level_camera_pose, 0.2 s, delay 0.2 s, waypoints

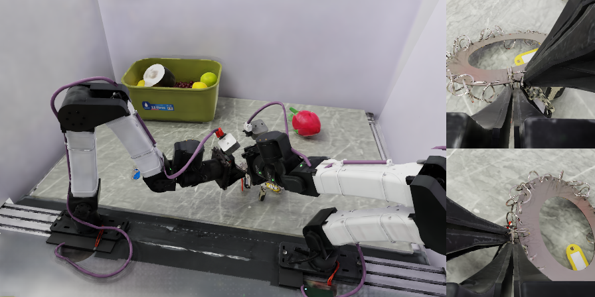R 76 591 642, -38 44 81, 89 -7 45, 1. L 55 609 651, 87 16 46, 46 1 -89, 2. Camera 705, 0 62 78, 100 0 0
R519648411462544581589493545001 L514652413587516546546501411002

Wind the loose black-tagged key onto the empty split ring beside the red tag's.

R519646412460541582589495546000 L515652410589515542543501410001
